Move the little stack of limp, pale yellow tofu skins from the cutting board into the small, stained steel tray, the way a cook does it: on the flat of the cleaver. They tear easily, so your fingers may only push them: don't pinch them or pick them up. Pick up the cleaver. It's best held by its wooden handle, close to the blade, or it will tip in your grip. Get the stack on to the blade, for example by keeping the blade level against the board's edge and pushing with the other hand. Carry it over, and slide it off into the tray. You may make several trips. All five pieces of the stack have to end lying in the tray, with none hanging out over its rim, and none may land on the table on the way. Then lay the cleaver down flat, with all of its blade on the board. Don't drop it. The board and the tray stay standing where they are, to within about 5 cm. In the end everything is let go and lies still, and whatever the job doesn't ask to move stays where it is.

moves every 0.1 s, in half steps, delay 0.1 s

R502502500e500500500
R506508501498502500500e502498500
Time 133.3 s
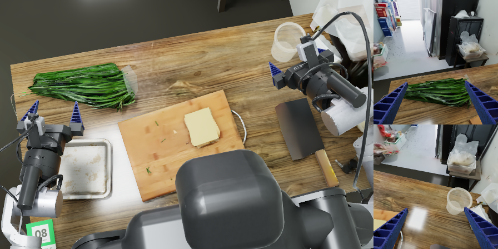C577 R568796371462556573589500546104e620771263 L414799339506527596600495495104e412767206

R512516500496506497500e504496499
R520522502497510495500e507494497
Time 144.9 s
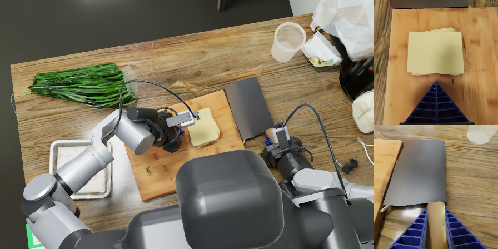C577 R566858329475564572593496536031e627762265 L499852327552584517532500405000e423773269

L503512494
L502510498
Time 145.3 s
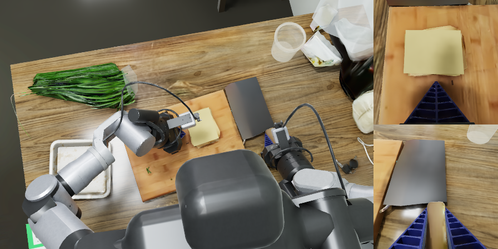C577 R566858329475564572593496536031e627762265 L500854327552584517532500405000e424774269

L500508498
L500510500
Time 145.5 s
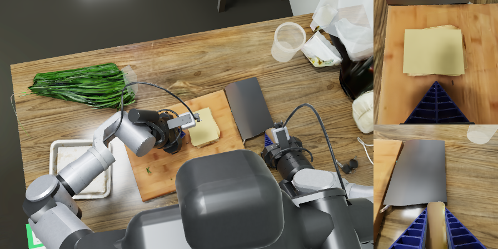C577 R566858329475564572593496536031e627762265 L500855327552584517532500405000e424774269

L498510498
L500500500
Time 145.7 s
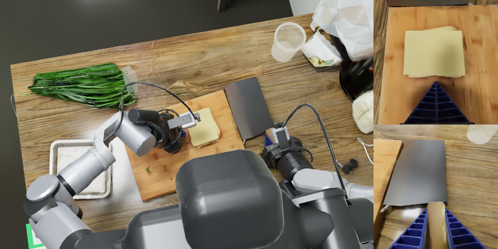C577 R566858329475564572593496536031e627762265 L500855327552584518532500405000e424774269

L500500500500500500500
hold
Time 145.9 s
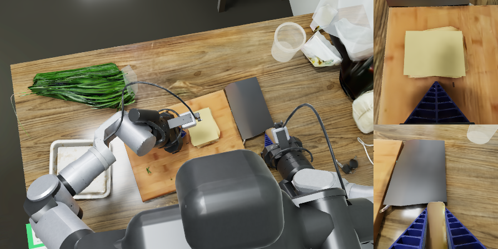C577 R566858329475564572593496536031e627762265 L500855327552584517532500405000e424774269

hold
L510500502
L520500504500498502500
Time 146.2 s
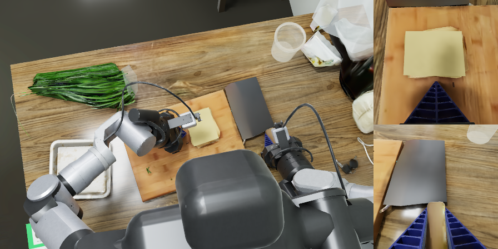C577 R566858329475564572593496536031e627762265 L501855328552584517532500405000e425774269

L529500507
L535500508
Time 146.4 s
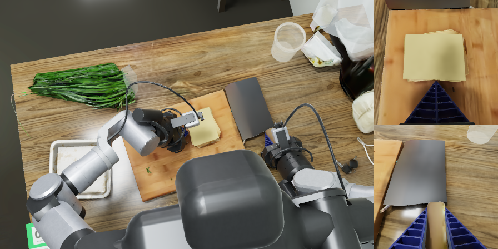C577 R566858329475564572593496536031e627762265 L503855328551584518532500405000e426775270

L540500513
L544500514
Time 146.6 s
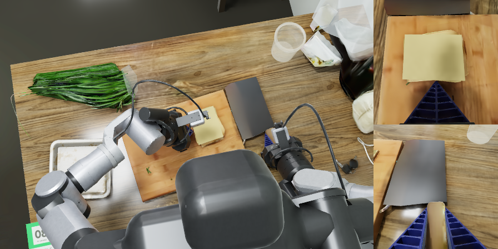C577 R566858329475564572593496536031e627762265 L507855329551584518532500405000e429776272

L542502514
L534502512
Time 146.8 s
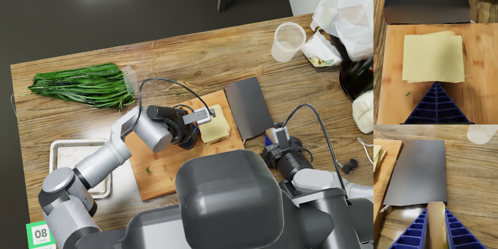C577 R566858329475564572593496536031e627762265 L512855331551584518532500405000e433776274

L527502509
L513502504
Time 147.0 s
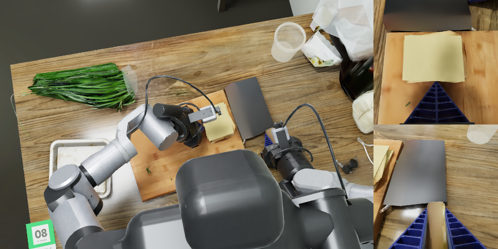C577 R566858329475564572593496536031e627762265 L515855332551584518532500405000e436777275

L512502502
L513502504
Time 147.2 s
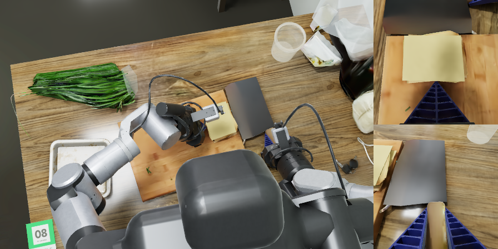C577 R566858329475564572593496536031e627762265 L517855332551584518532500405000e437777276

L516502503
L512502502
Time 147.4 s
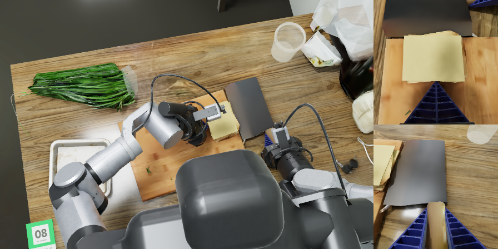C577 R566858329475564572593496536031e627762265 L518855333551584518532500405000e439777276

L512502502
L512502502
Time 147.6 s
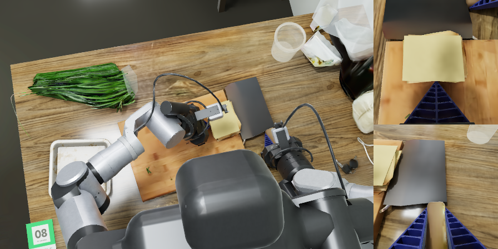C577 R566858329475564572593496536031e627762265 L519855333551584518532500405000e440777277

L512502502
L506502501
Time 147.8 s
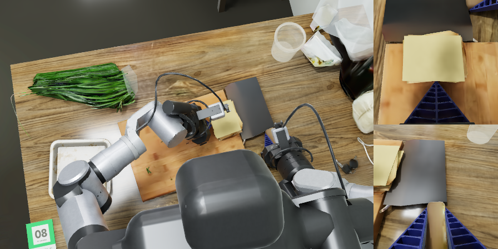C577 R566858329475564572593496536031e627762265 L521855334551584518532500405000e441777277

hold
hold
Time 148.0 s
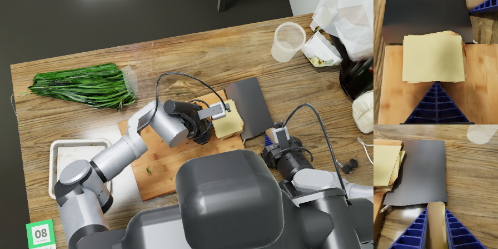C577 R566858329475564572593496536031e627762265 L521855334551584518532500405000e442777278

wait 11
L515500505
L531500510
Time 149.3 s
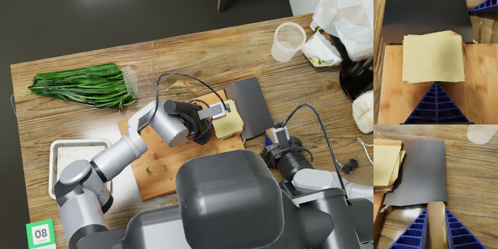C577 R566858329475564572593496536031e627762265 L522855334551584518532500405000e442777278

L543500512
L546500514
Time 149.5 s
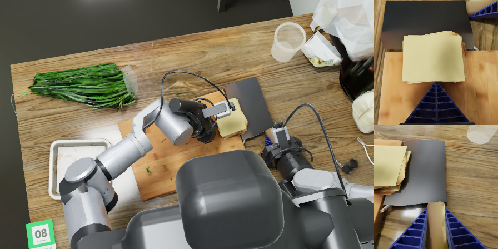C577 R566858329475564572593496536031e627762265 L526855335551584518532500405000e446777279

L529500509
L525500511498502500500
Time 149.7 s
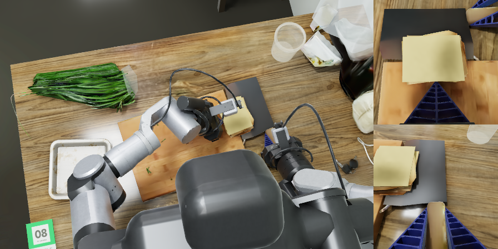C577 R566858329475564572593496536031e627762265 L530855336551584518532500405000e450777281

L528500513e529484521
L528500511e525484521
